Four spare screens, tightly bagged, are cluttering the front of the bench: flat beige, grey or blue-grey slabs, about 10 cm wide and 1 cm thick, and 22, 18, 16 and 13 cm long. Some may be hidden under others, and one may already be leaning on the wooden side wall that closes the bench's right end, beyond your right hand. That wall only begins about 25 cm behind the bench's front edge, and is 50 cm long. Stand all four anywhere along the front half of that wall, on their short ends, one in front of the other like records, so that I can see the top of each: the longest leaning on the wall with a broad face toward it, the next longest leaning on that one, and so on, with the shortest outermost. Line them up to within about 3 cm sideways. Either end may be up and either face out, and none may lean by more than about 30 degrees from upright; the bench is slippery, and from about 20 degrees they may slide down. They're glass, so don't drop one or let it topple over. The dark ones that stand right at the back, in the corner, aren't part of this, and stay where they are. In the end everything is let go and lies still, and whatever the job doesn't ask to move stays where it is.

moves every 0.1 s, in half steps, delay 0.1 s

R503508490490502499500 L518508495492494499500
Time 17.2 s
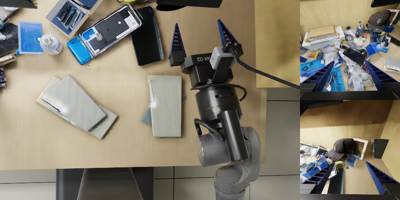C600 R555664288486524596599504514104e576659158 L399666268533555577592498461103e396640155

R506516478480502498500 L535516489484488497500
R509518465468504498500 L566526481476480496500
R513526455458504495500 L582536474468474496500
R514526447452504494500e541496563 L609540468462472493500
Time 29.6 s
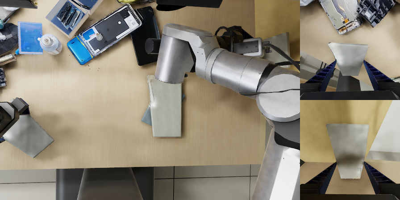C600 R606686270593536504506496400090e575609240 L443706224513598488569500573091e382618197

R510504499
R506500498e508510495
Re506508496
R502502496
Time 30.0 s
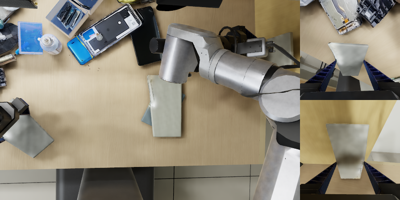C600 R607686270593536504506496400090e576610240 L443706224513598488569500573091e382618197

hold
hold
hold
hold
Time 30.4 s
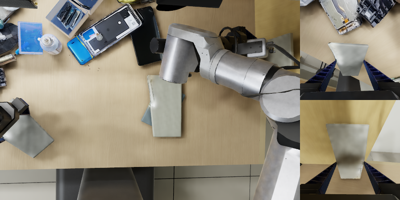C600 R608686270593536504506496400090e577610240 L443706224513598488569500573091e382618197

R506502500
R510504501
R510506501
R512506499
R514506499
R514504499
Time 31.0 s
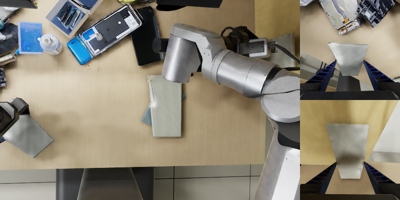C600 R610687270593537504506496400090e578611239 L443706224513598488569500573091e382618197

R514506499500502498490e509516493
R514506499e509518493
R510506497
R506504500
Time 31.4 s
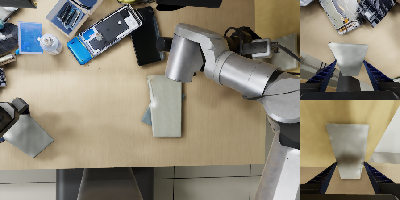C600 R612688270593536503505496400090e579612238 L443706224513598488569500573091e382618197

R502506500
R500508498
R500500500
hold
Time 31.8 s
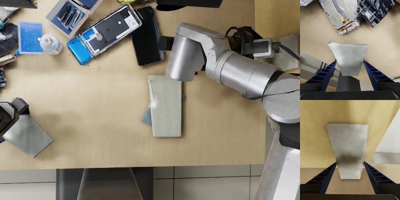C600 R613688270594535503504496400090e579613238 L443706224513598488569500573091e382618197

hold
hold
hold
R500500500500500500514
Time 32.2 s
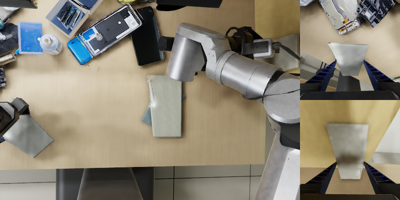C600 R613688270593536503505496400090e579613238 L443706224513598488569500573091e382618197

R500500500500500500514
R500500500500500500512
hold
hold
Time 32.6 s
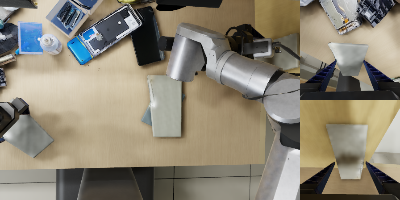C600 R613688270593536503505496400102e579613238 L443706224513598488569500573091e382618197

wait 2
R478498498
R456494497498498502500
R433500489487484513500
R425506478478474520500
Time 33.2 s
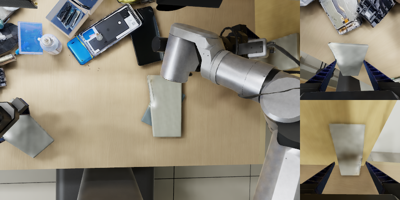C600 R607688269593537504507494400102e578612239 L443706224513598488569500573091e382618197

R428512468472466528500
R430516467469462532500
R435516463467460534500
R433518463467460534500
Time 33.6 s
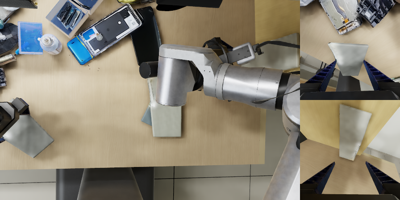C600 R593690263581557515533478408102e583605238 L443706224513598488569500573091e382618197

R435516463467462532500
R432516465467462532500
R432516465467462532500
R435516463467462532500
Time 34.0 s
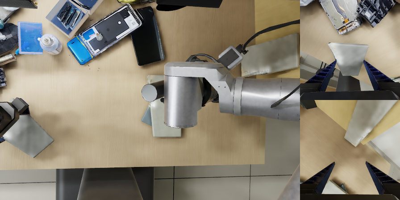C600 R577694255557580518566468432102e591599235 L443706224513598488569500573091e382618197

R435516463469462534500
R434514465469462534500
R437514463467464532500
R437516461467464532500e519510485
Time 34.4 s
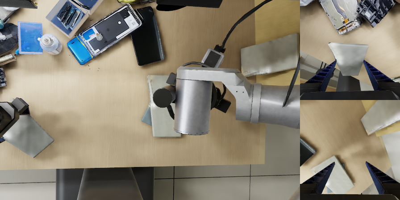C600 R564697247531594510589474462102e596596232 L443706224513598488569500573091e382618197

R439518463467464532500e515518487
R437518463467464532500
R446516470472470528500
R454516474476476522500
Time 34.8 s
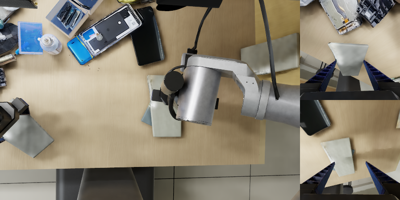C600 R551701239509599492599490492102e597599230 L443706224513598488569500573091e382618197

R465518481483482517500
R473522486487486513500
R487520491493494508500
R492516495496498502500
